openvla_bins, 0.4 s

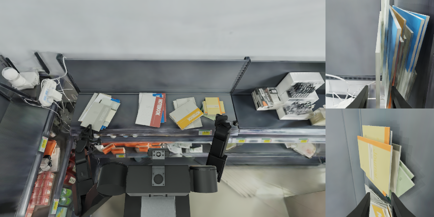R 377 56 1312, -3 -44 90, -2 90 44, 26. L -483 124 1282, 17 -85 49, -4 49 87, 29. Camera 1238, 3 -50 -87

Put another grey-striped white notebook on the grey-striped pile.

128 128 128 128 128 128 67 128 128 128 128 129 128 0
